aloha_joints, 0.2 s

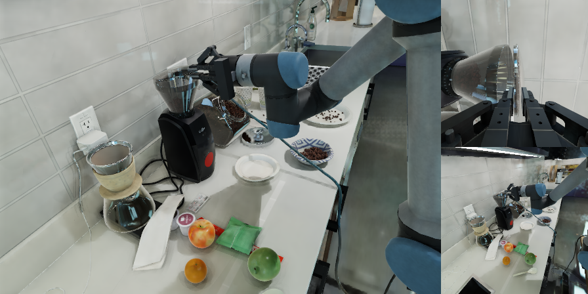R joints -209 -74 123 -220 -68 -93, 651 -106 364, 98 -12 -15, 15 -3 99, 10. Camera 223 529 619, 42 -72 -55, -88 -46 -7
[-3.650, -1.284, 2.139, -3.838, -1.194, -1.620, 0.12]

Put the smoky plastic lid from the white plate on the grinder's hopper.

[-3.646, -1.275, 2.141, -3.848, -1.197, -1.619, 0.00]
